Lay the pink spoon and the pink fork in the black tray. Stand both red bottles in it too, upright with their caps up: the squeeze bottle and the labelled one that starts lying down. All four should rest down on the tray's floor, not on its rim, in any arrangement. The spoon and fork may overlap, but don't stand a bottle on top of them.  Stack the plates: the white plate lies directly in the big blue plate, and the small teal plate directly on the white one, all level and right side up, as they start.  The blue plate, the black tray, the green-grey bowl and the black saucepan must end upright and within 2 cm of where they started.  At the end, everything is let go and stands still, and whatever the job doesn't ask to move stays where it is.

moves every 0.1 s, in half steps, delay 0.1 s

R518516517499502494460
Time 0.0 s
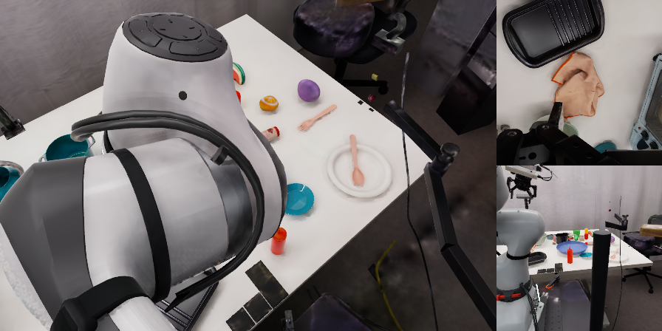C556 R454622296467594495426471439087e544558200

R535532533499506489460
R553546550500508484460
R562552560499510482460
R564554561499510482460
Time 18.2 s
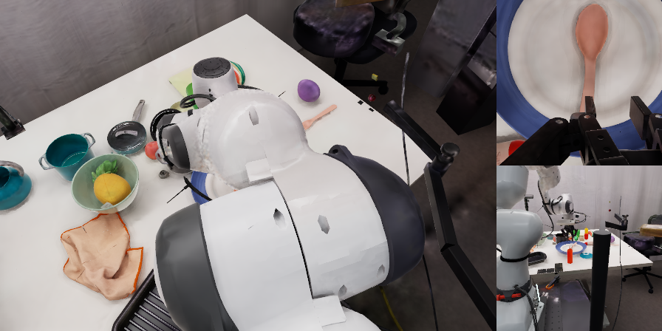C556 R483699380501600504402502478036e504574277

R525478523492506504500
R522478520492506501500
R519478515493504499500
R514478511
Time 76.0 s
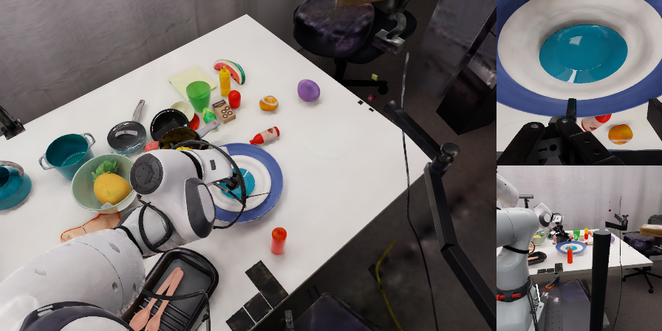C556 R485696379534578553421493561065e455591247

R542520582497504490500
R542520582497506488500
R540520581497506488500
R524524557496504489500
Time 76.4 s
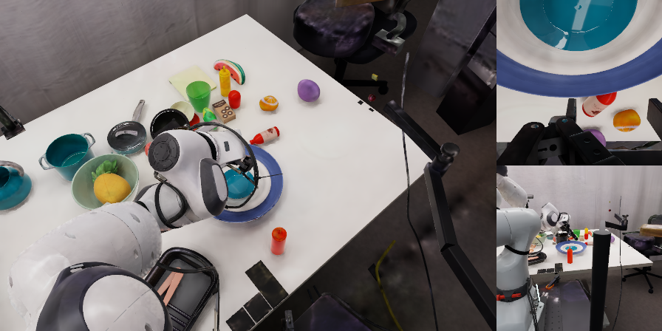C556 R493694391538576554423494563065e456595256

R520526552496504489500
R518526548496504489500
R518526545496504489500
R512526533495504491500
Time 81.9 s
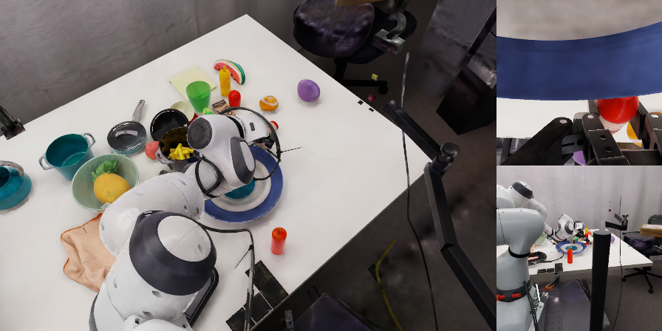C556 R510709417545570556422500563031e463618280

R500418484
R500440477496504502490
R501466470494504501490
R502486468492504501490
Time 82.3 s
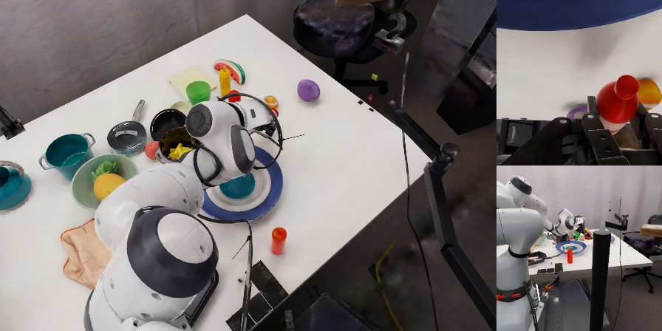C556 R509699419544569558422498562031e464614279

R505496468493506499490
R505496471493506499490
R504496473493504499490
R500492477494504501490
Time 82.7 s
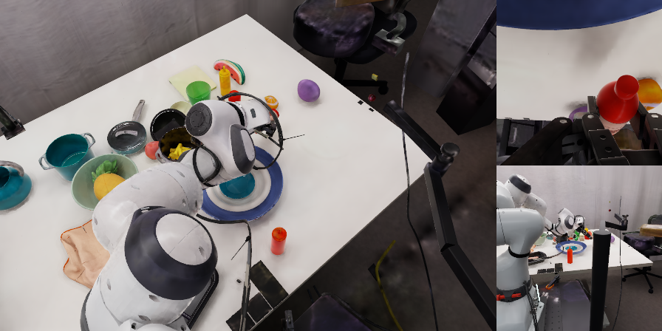C556 R510700418544570556422499563031e463612278

R500492484
R502492491
R502496497
hold
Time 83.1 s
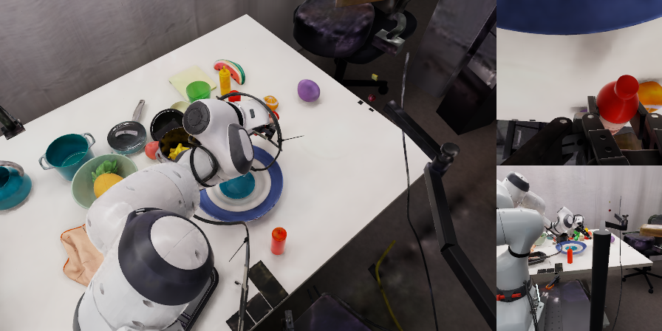C556 R510699415545571554423500564031e463610277

R502502504
R499502504
R499502504
R499502504
R499502504
R499502504
R499502504
R499502504
R491498485494498501490
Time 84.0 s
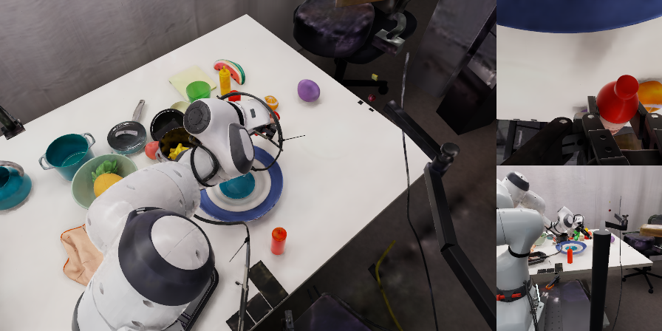C556 R510699415545571554423500564031e463609276

R482494465486496504490
R472490439477494507490
R462482416468492511490
R456478401463490514490
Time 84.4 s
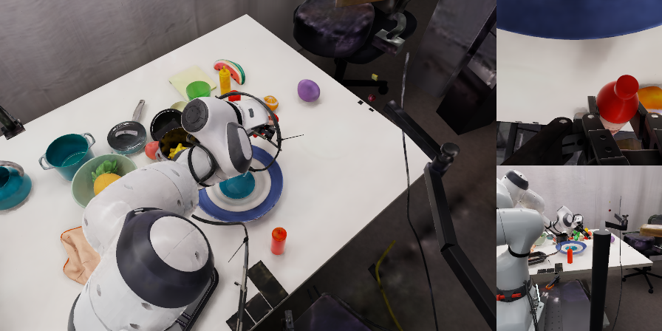C556 R508698411544575549423504564031e463605274

R452478393459488516490
R453480389459488516490
R455482390461488517490
R455484390462486518490
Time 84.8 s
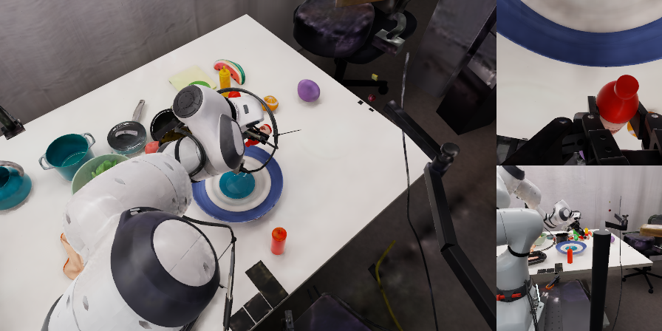C556 R501695396538586534420511559031e465592268

R456486391462486518490
R456486391462486518490
R458486392462486518490
R457486394465486518490
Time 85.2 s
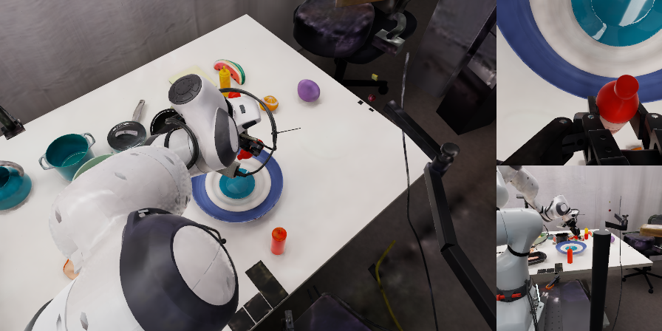C556 R496694384532592521417516554031e469584263

R458486395467486519490
R457488397467486519490
R457488397467488519490
R459490398467488519490
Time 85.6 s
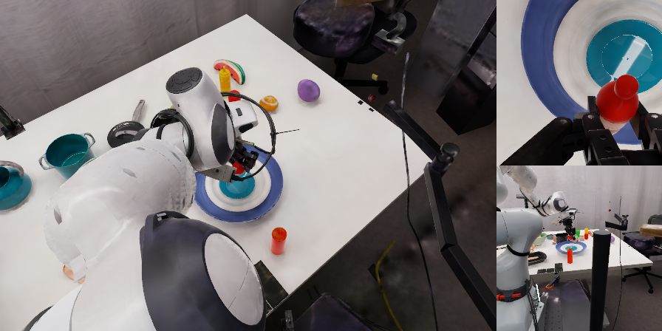C556 R490692370525597506414519547031e474576259

R457490399467488519490
R459490401467486519490e556452481
R459490401468486521490e554456484
R460490402468488521490
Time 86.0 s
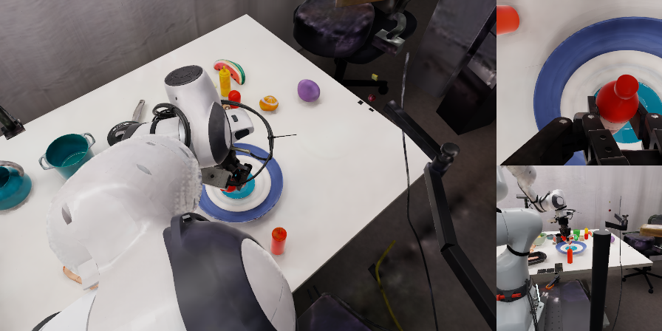C556 R484692356518598491410520540031e478571257

R462490403468488521490
R462492406468488521490
R462494406470488522490
R461496408468490523490
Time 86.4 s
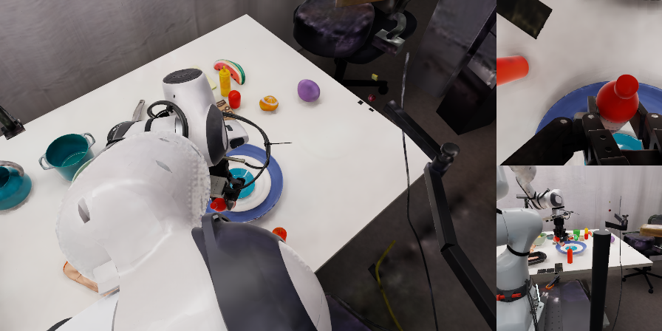C556 R479691342513596475407520531031e483567255

R460496406467492525490
R458498408467492525490
R459498411469492526490
R457502409469492526490
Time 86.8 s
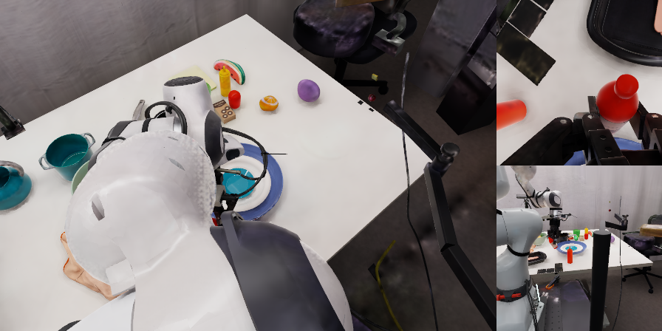C556 R474691328507591459404517523031e485566255

R457502409469494526490
R457506409467494525490
R457508412466494527490
R461518420463494527490
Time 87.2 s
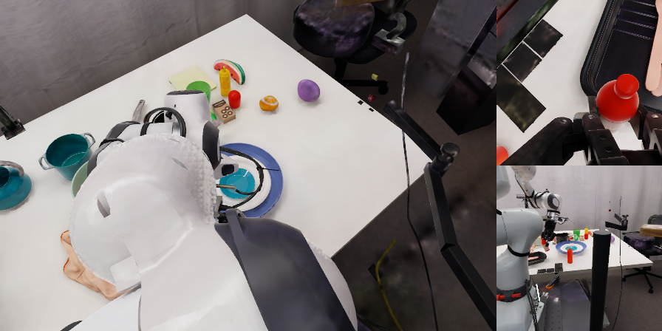C556 R468691314501583444402511515031e485566256

R467528433462494528490
R478530457471498523490e485532542
R487542484482500516490e479536542
R490546503490502510490
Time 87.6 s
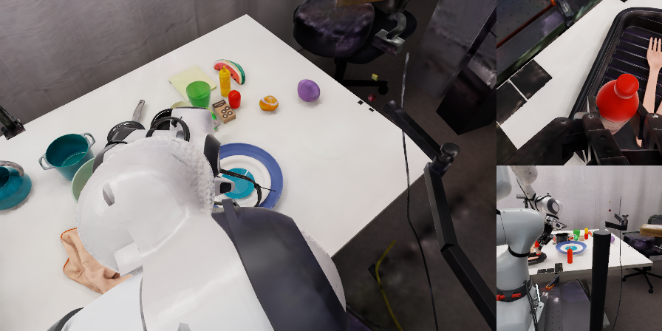C556 R465695304494573431401503511031e484569259

R490544510494502508490
R490542510495502506490
R490538510496502505490
R491534511
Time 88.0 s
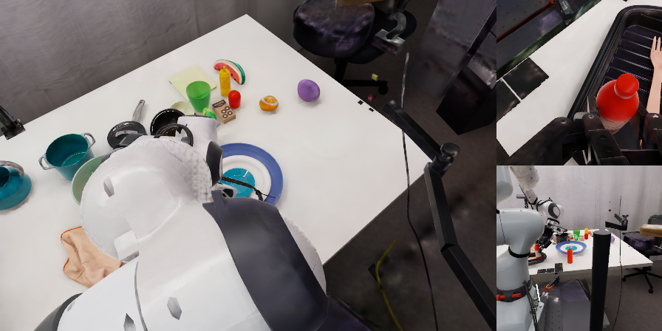C556 R465699304494571430401502510031e482572262

R490526513
R492526514
R492528514501504506490
R493530512501504506490
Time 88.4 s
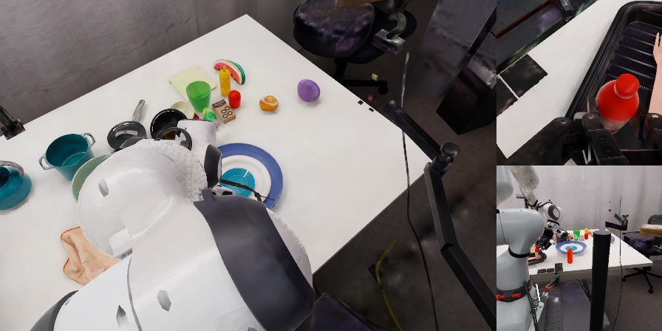C556 R465701304494570429401502510031e481573263

R493530512
R493526512
R492522514
R492518517
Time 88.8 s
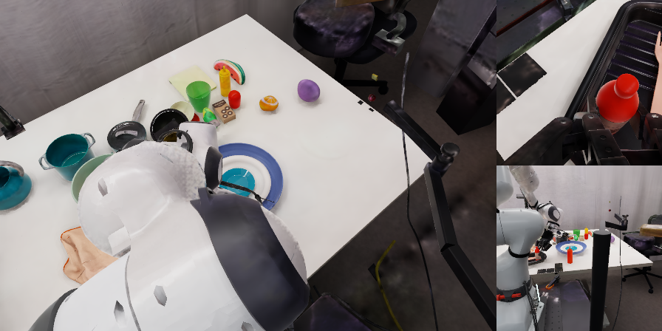C556 R465702303494570429400502510031e480574264

R492518517503504502490
R493518515503504502490
R494516513
R498514509
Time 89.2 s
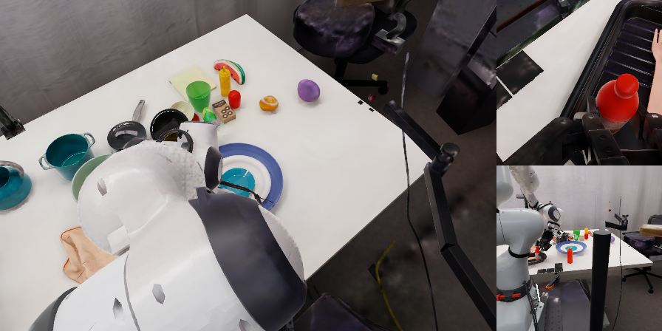C556 R464703305493570429401501511031e480575264

R498510506
R499504502
hold
hold
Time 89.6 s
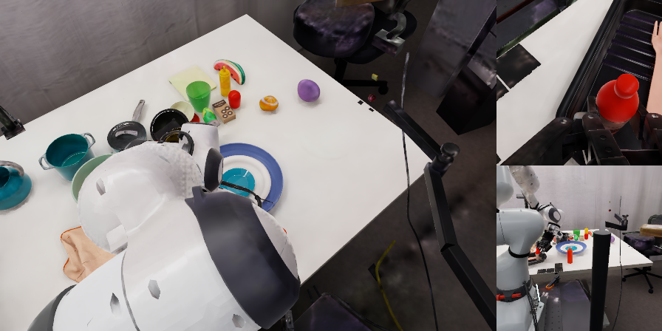C556 R464705305492571430401501511031e479576265

hold
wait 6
R500496500500500500517
R500496500500500500517
R500494500500500500517
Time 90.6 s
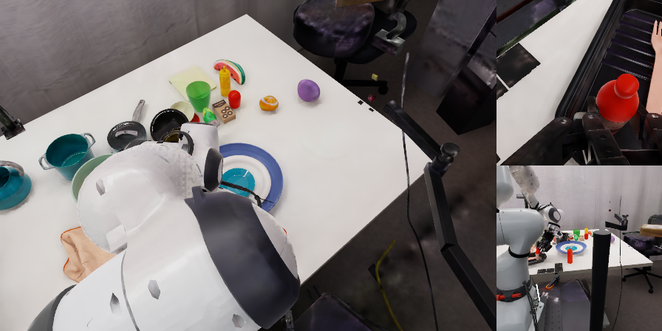C556 R464705306492571430401500511037e479576265

R502494501500500500511
R503486510
R505478519
R508458537
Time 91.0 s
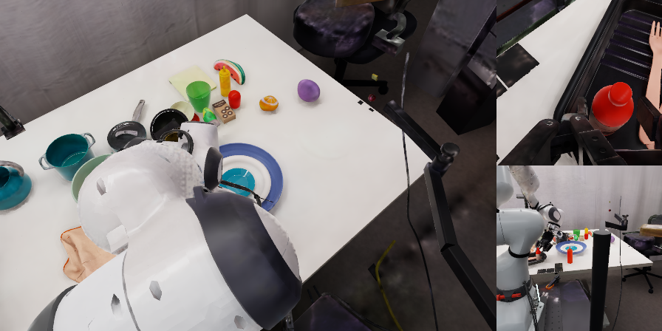C556 R463704307491572431401499512048e480575265

R513442551
R530430555500500500500
R546426552501502498500
R562430544502502497512
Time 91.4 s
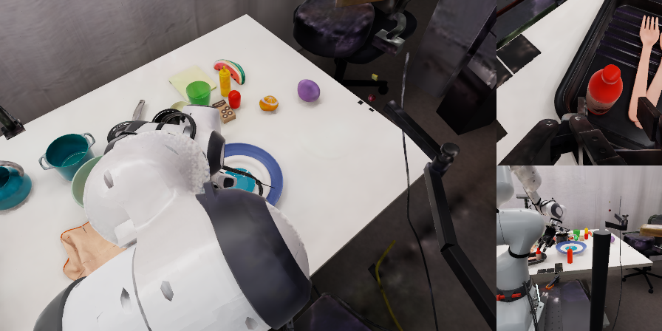C556 R467696316490574433401498512050e483574265

R571434536502500497512
R579442530504498495509
R581448526505496497500
R584456523507496495500
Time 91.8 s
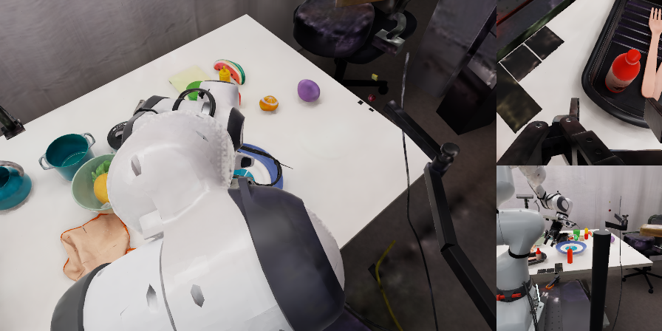C556 R476689322490577437401498513060e487571265

R585460522507496495500
R588466521508496496500
R591472521508496496500
R591478521510498497500
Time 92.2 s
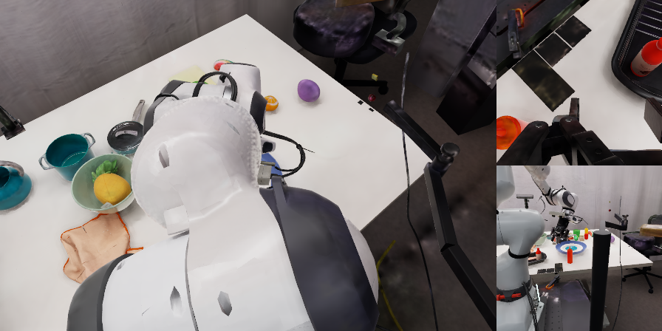C556 R490683328492580441401500513060e492568264

R592482522511498499500e541480494
R567490512508498499500
R561490510507496498500
R554492510507496498500
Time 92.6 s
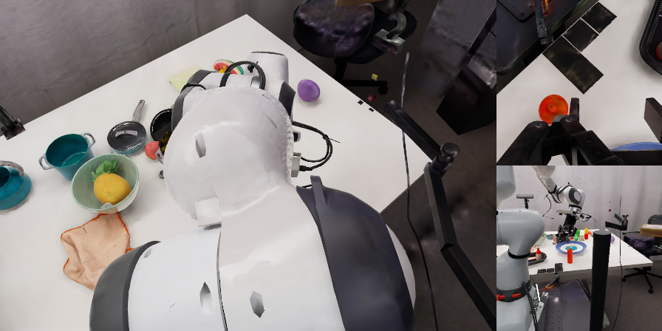C556 R501681331492583445401499513060e496566264

R552494511507496498500
R541496507504496498500
R537498504504496498500
R535500505504496498500
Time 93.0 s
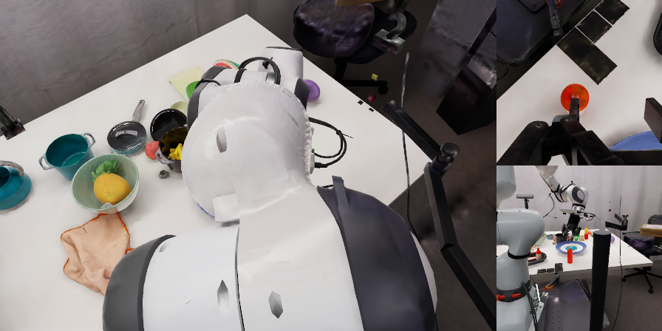C556 R506680333492585447401499513060e498566264

R535500505504496498500
R533498503
R532498502504496498500
R529498502
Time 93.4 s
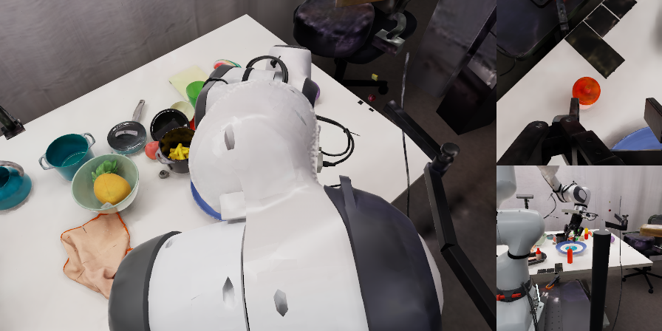C556 R510680335493586449401499513060e499566264

R527498501
R527498501
R521498499
R517498498
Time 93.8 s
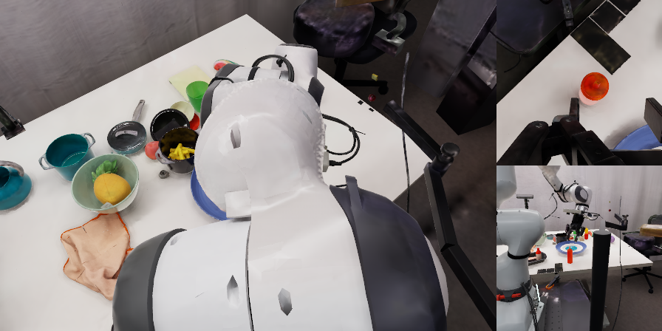C556 R512680335492586450401499513060e499566265

R514498498
R512498497
R511498499
R508498499
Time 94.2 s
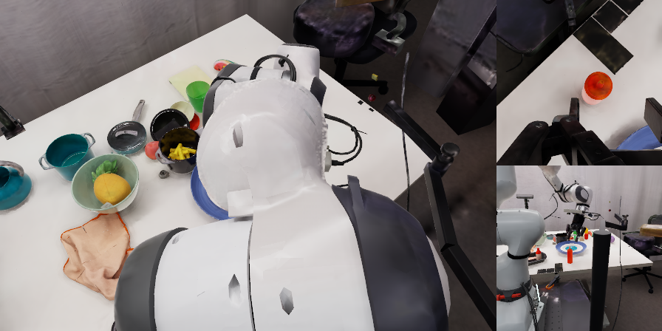C556 R513680335493586450401499512060e499566265

R506498499
hold
hold
hold
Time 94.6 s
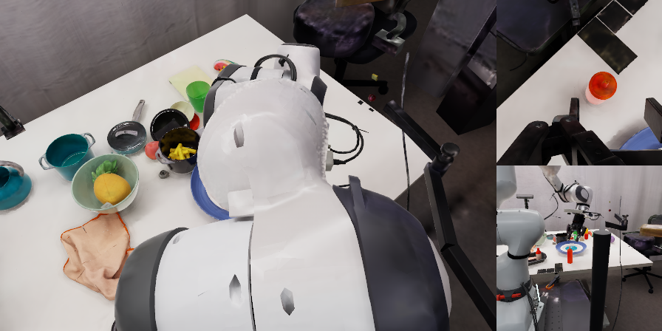C556 R514680335494586450401500511060e499566265

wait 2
R497526490
R497550482
R494570475
R491584473
R487582474
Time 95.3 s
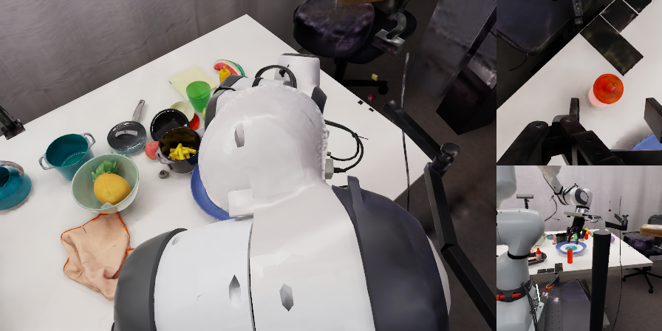C556 R514688332495586450401500511060e499566265

R487576477
R491562483
R491550485
R490540490
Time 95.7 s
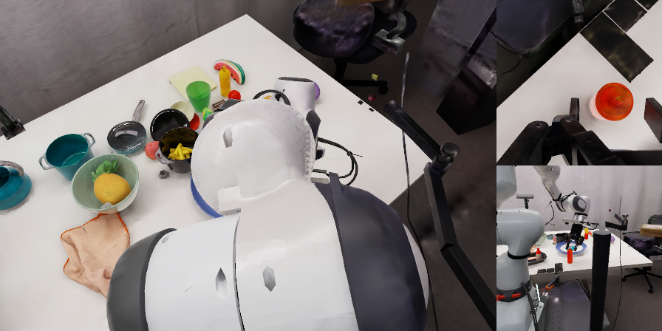C556 R514696328495586449401501510060e497567266

R491536493
R491528495
R493522499
R493516502
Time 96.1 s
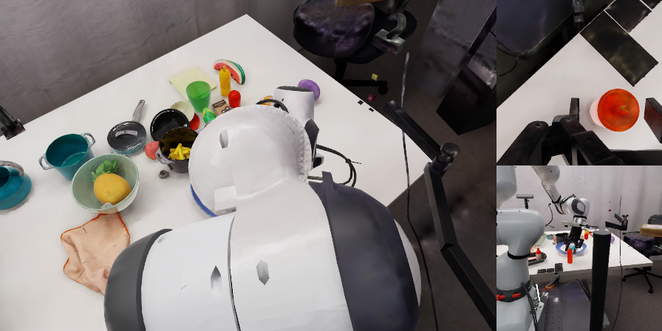C556 R513698327495586450401500510060e496568266

R492514504
R492514504502504501460
R495514503500502500460
R499512502501502498460
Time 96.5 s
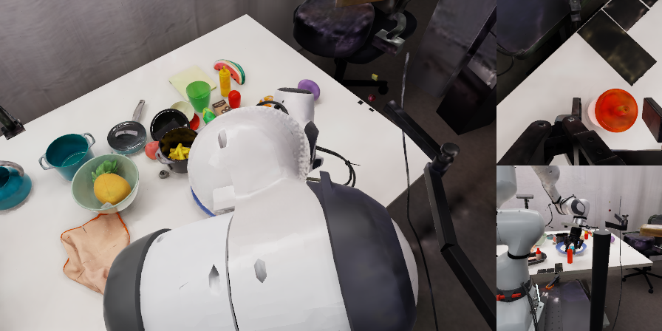C556 R513699327494586450401500511048e496568267

R499508502500500500460
R499502502500500500461
R499500502500500500466
R499480502500500500467
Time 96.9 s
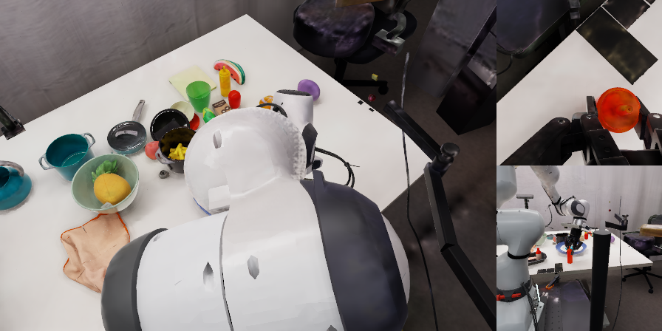C556 R513700327494586450401500511033e495568267

R499458502500500500467
R500430500
R500404497
R501412493
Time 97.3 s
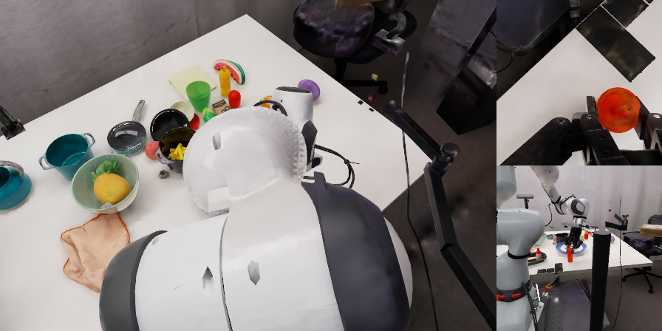C556 R512696328495587451401500510033e496567265

R500430490
R502452488496504499490
R504468485495504496490
R503480490
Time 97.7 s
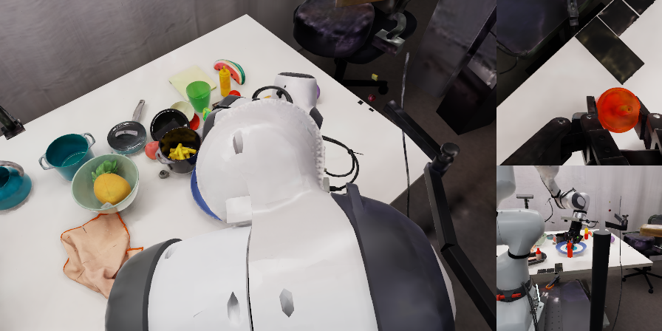C556 R512689328494587451401499511033e499564262

R501488493
R501494496
hold
hold
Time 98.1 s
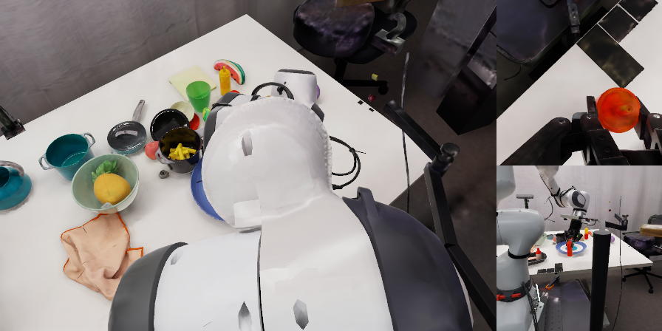C556 R512687327495587450401500512033e500563261

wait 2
R484500485499500502490
R467498471496500502490
R448494453495500503490
R435492443493500505490
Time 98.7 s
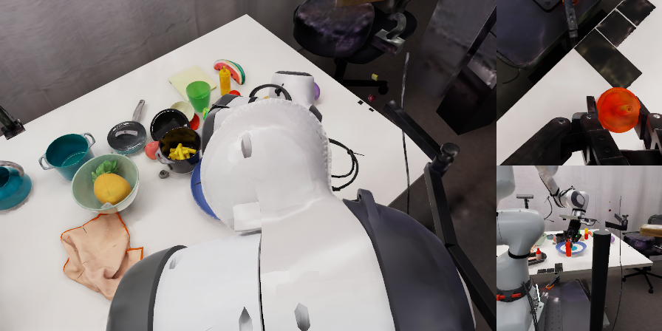C556 R508687323494585448401500512033e501562259

R429490438493500505490
R427488437493500505490
R427488437495502503490
R426488439495502503490
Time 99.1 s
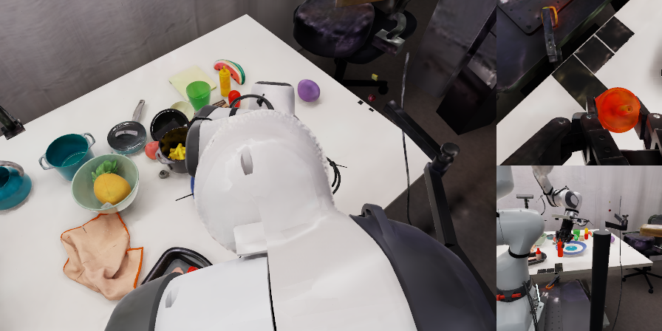C556 R499686315493583445401500511033e502560255

R426490439
R428490440496502502490
R427492441498502503490
R428494443498502503490
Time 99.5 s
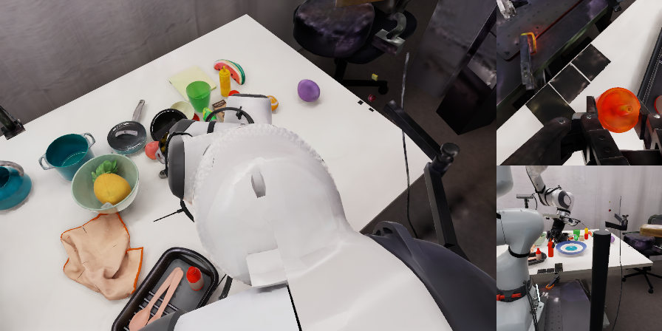C556 R486685304493581442401500511033e505557249

R426496446
R422498448499502504490
R417500454501502506490
R412502460502504507490
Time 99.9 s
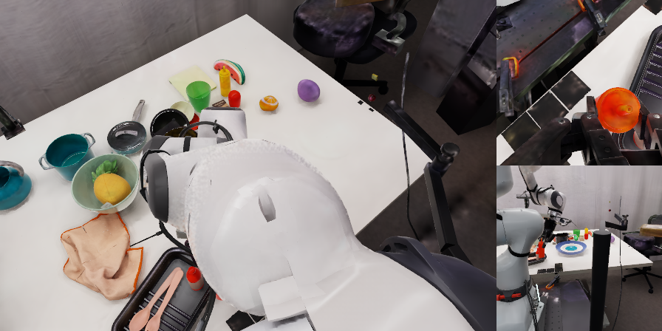C556 R477684296494579439400500510033e506556246

R406508474508504506490
R404514485512506504490
R411530503518506499490
R421540516522506497490
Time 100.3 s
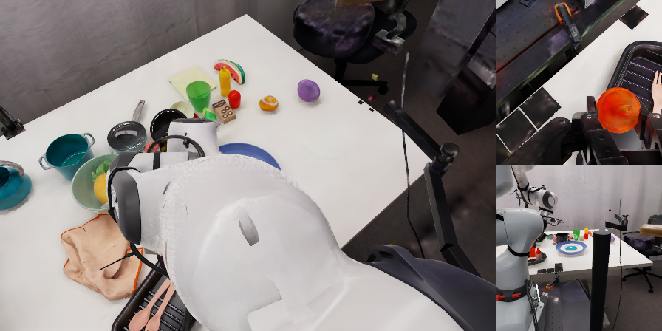C556 R463685292495582443400500509033e505555244

R441538519520506498490
R465546518514506498490
R482552516510506500490
R492556517507506501490
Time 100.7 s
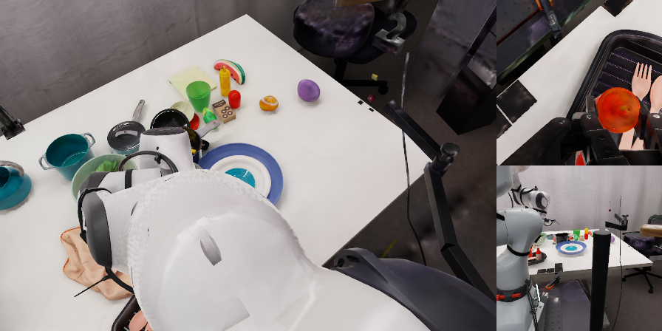C556 R458688292495585448400501510033e503555244

R493554515507504501490
R492550514506502502490
R490544515
R490536515
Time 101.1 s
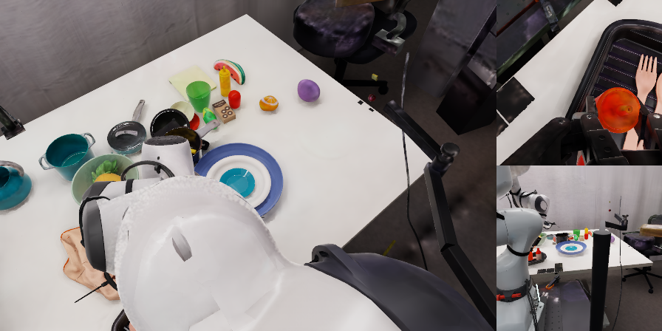C556 R458693292496586449401502512033e500556244

R493534515
R493536515
R493538515
R493536515
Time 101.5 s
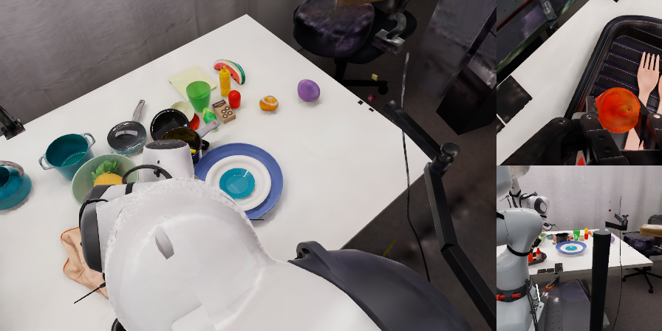C556 R458695292496586449401502512033e498557245

R493530515
R493526515
R493522515
R492520517
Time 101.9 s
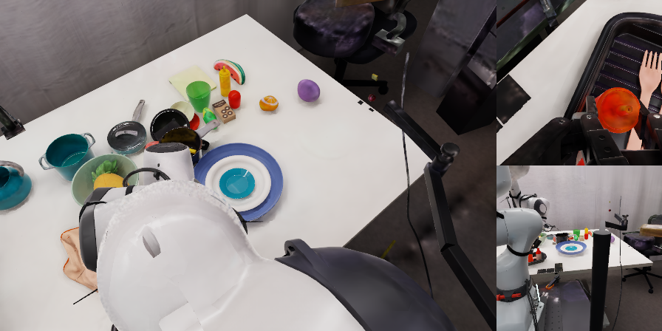C556 R458697293496586449401502512033e497558246

R492518517
R497516513
R500512510
R499506507
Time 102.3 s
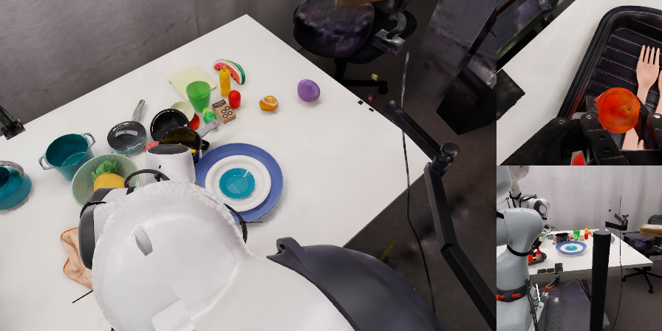C556 R457699294494587450401500511033e496558246

R498500506
R498498503
R498496503
hold
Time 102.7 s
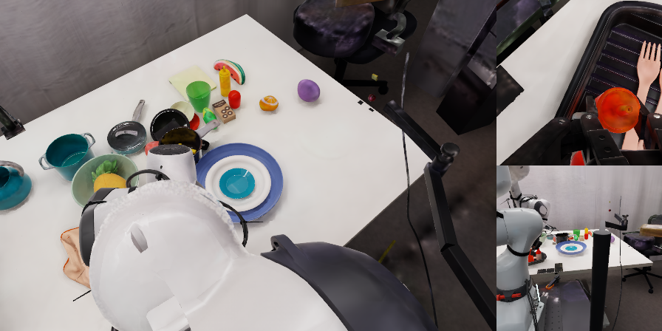C556 R457699295494587451401500511033e495559247

hold
hold
hold
hold
R501498498498500499517
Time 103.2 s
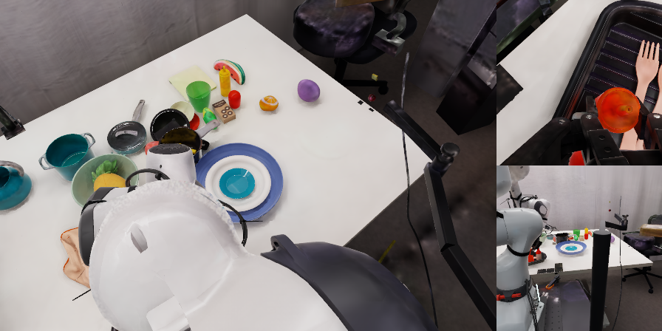C556 R457699295494587451401500511033e495559247

R501498498498500499517
R501496498498500499517
R501496498498500499510
R501484506
